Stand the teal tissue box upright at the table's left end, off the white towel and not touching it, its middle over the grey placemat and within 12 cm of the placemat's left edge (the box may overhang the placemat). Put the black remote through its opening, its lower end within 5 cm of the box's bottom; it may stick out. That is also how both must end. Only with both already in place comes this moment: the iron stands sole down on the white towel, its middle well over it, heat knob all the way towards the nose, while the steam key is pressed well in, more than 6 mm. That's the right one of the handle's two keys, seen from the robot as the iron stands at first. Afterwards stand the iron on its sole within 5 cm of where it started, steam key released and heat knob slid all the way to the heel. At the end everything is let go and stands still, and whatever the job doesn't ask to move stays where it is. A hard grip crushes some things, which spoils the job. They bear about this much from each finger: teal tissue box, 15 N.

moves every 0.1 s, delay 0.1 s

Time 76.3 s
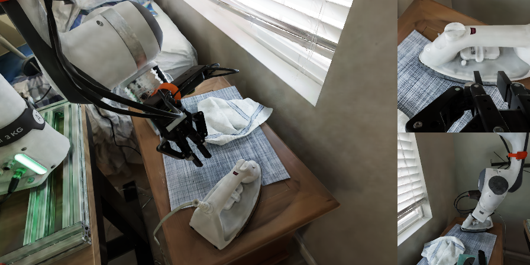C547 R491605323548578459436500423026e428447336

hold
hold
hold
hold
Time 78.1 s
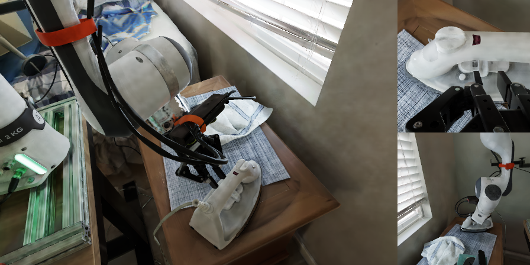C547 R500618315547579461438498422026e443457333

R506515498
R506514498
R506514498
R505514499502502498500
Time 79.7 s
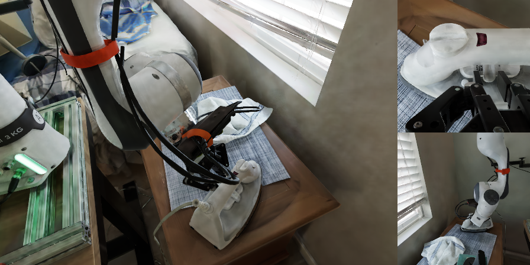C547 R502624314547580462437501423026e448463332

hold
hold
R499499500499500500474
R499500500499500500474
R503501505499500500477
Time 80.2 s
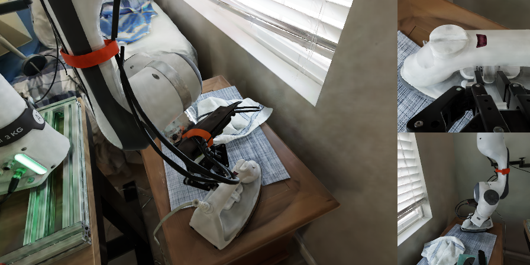C547 R502624313548579462437501423019e448463332

R507501510499500500485
R510501514499500500485
R514503518499500500485
R511504516
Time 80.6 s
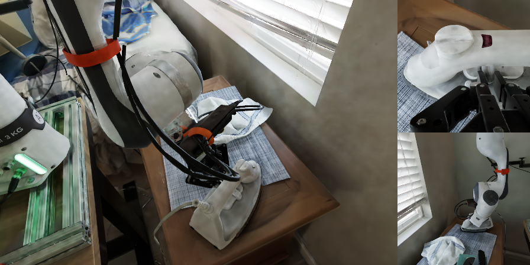C547 R504624315548579462436501423015e448463333

R508506511
R502507504499499502514
R497508498499499502511
R493499502499499502511
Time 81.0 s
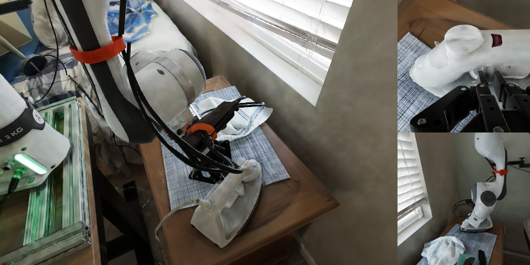C547 R505624317549579462436502423018e449463334

R489490506
R484480509
R480471513
R479464514
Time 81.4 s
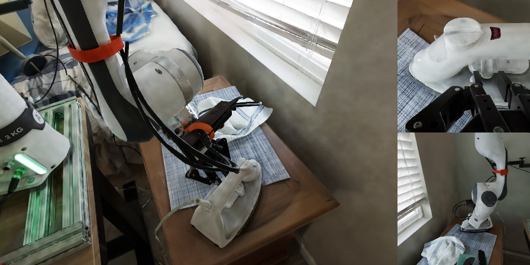C547 R503623318548579462437501423026e448462335

R479460515
R483467510
R487478506
R490488502
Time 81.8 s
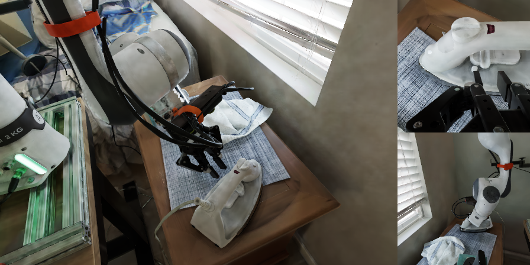C547 R500616322549578462437502422026e442456336

R492495500
R500500500500500500500
R500500500
hold
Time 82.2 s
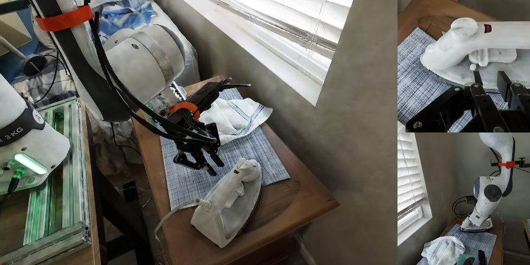C547 R499615322549578462437502422026e440455336

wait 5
R500496499504507500500
R499492499507514501500
R498488498510521502500
R498484498512524503500
R499481498513524503500
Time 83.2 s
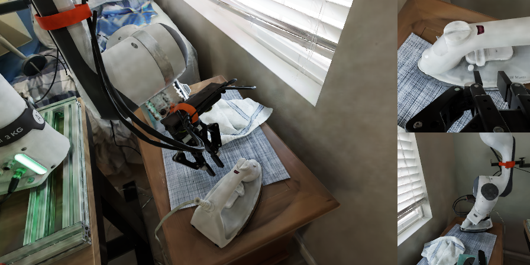C547 R498614322544580460427506432026e439454336

R499480498513524503500
R499480497514523503500
R499480497514523503500
R500481497514523503500
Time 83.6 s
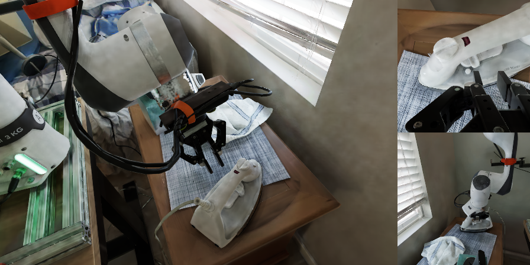C547 R498610321533585460412512454026e436452335

R500482497514523503500
R500483497514523502500
R500484496514522502500
R501485495514522502532
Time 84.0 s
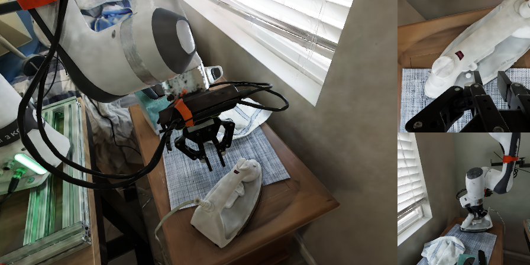C547 R498607319521591463403514480026e433450332

R502485495514522501532
R504486495515522501530
R505487495515522501521
R507488494514522500512
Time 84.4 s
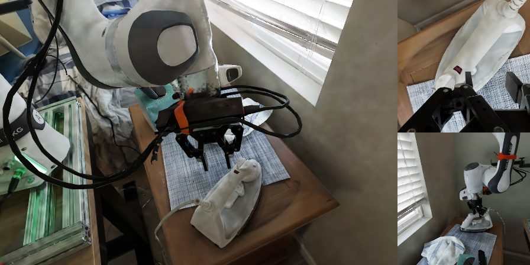C547 R499605317511595471401513507051e431449330

R508488493514521500500
R510489492513521500500
R512490491513521500500
R511491492509515500500
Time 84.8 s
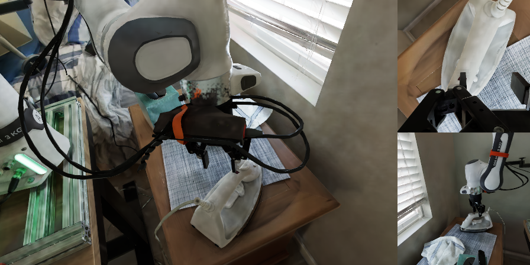C547 R500604315504598482406510533059e430449326

R511492492508513500500
R510493493508513501500
R510494493508513501500
R511494492508513501500
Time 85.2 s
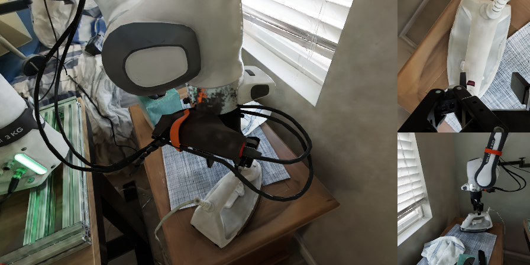C547 R502603314502599490413507549059e429449323

R512495491508513501500
R512496491509513501500
R511498493507509501500
R510499495505505501500
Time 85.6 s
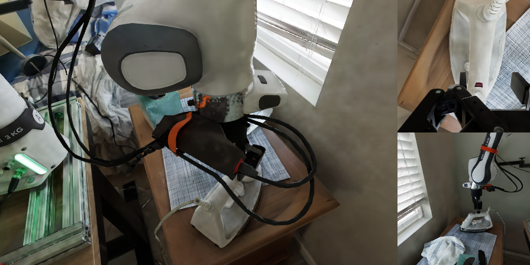C547 R503601312500600496421503562059e429449321

R508499498503501501500
R507499500
R506499500
R506498499
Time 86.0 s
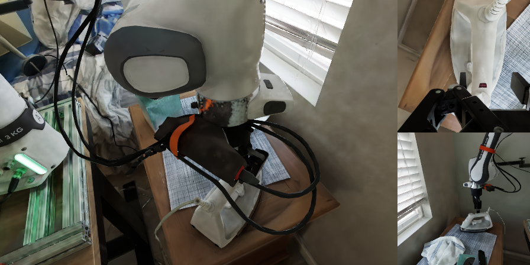C547 R504601311500600498423501564059e429449320

R505499498
R503499498
hold
hold
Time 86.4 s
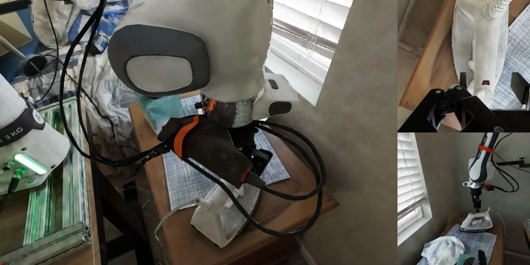C547 R505601311499600499423500564059e430449320

hold
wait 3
R500512500
R500524501
R500535501500501499500
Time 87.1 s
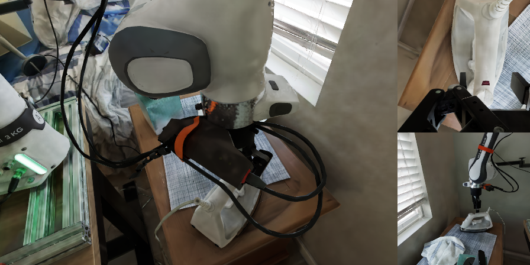C547 R505602311499600500423499563059e431450319

R503543500
R504534499
R505523499
R507511499498501498500
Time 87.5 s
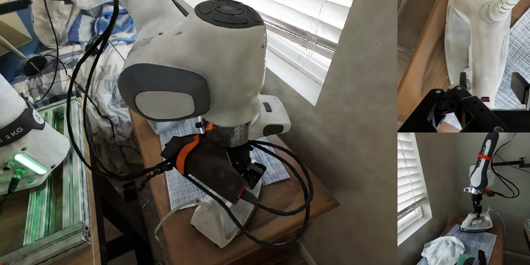C547 R503612312498600502423497563059e436455317

R507502498497501497500
R507499498497501497460
R505499498497502498460
R503500499498502498460
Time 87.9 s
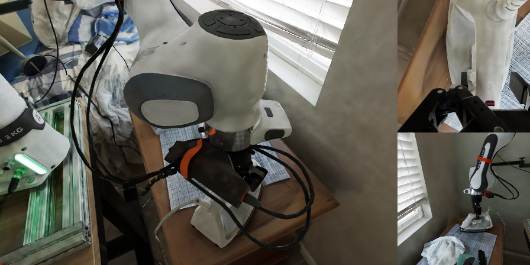C547 R505613311499600501423498563051e438456316

R501500500499501499460
R500500499500501499463
R500500499500500499465
R500500499500500499465
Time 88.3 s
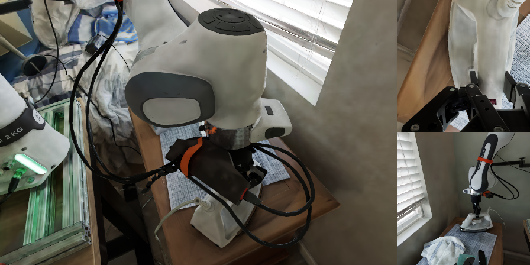C547 R505613311499600500423500564035e439456317

R500500499500500499465
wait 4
R500483499
R500466499
R501452506
R501438512
R500442527
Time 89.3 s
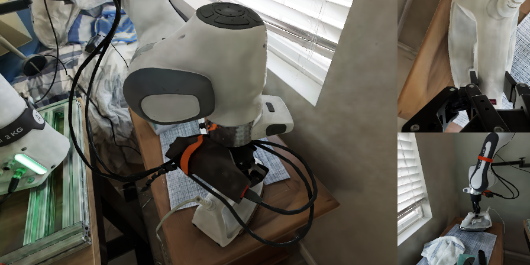C547 R507610312501600500423501564035e437455318

R499452539
R498465545
R498476550
R499482551
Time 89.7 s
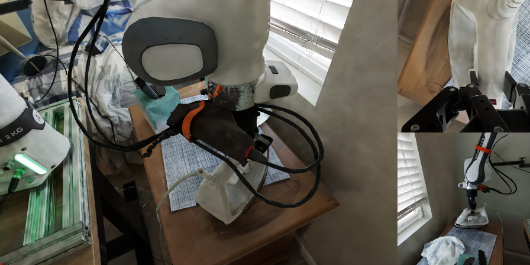C547 R509601321502600500423502564035e432450322

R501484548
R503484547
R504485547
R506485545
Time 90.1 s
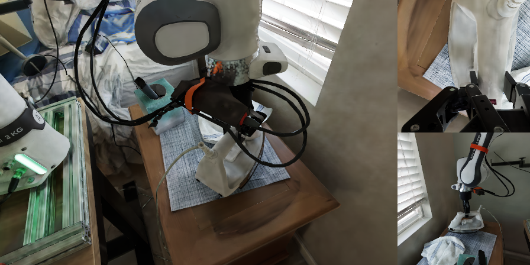C547 R509601336502600500423501564035e432450327

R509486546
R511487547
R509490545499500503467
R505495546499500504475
